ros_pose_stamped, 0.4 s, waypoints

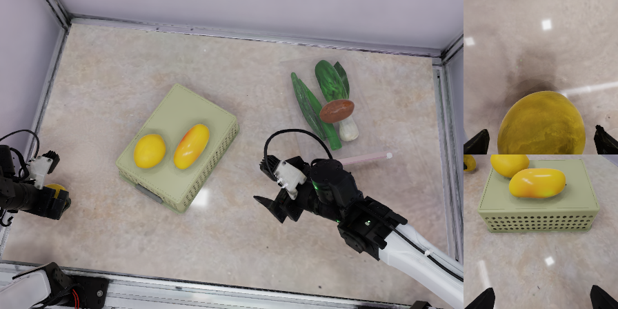R 270 -53 165, 35 72 -60, 90 -44 -1, 83. L 206 475 40, 17 -3 -99, -18 -98 0, 94. Camera 71 20 920, 32 2 -95, 10 -100 1
right_pose: {position: {x: 0.2697, y: -0.0535, z: 0.1645}, orientation: {x: -0.761, y: -0.471, z: -0.377, w: 0.237}}
right_gripper: {position: 0.0833}
left_pose: {position: {x: 0.2058, y: 0.4747, z: 0.0402}, orientation: {x: 0.992, y: -0.088, z: 0.084, w: 0.009}}
left_gripper: {position: 0.0940}

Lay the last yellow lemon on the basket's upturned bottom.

right_pose: {position: {x: 0.2696, y: -0.0534, z: 0.1647}, orientation: {x: -0.761, y: -0.471, z: -0.378, w: 0.237}}
right_gripper: {position: 0.0821}
left_pose: {position: {x: 0.2090, y: 0.4742, z: 0.0353}, orientation: {x: 0.993, y: -0.084, z: 0.082, w: 0.008}}
left_gripper: {position: 0.0866}
